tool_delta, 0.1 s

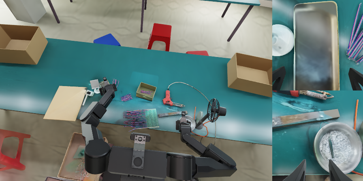R 379 1166 416, 17 82 55, 99 -14 -9, 35. L -225 1225 739, -21 88 43, 92 2 39, 99. Camera 1269, 2 86 52, 100 -2 0

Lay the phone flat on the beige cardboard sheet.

R500500500500500500501 L499501501499499499501
